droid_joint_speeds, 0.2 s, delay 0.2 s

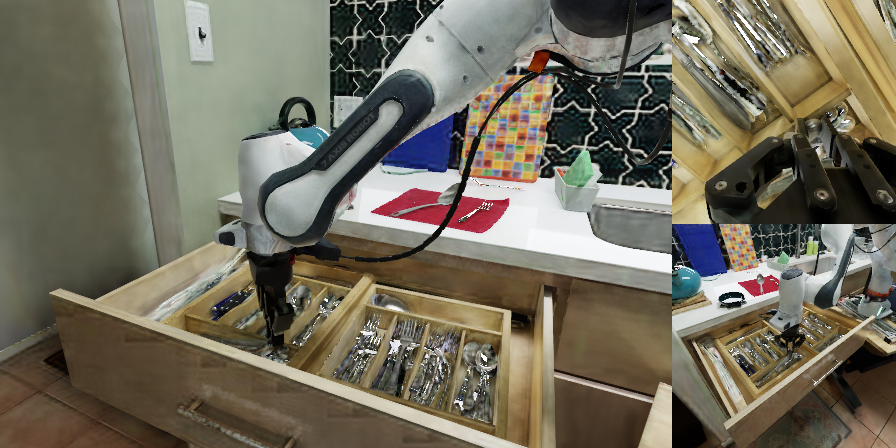R joints -6 40 23 -99 -20 136 -45, 643 171 -126, -1 0 -100, -95 31 1, 21. Camera 140 527 298, 66 -67 -34, -71 -71 0

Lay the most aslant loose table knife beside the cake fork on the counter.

[0.00, -0.01, 0.00, -0.01, 0.01, 0.00, 0.00, 1.00]
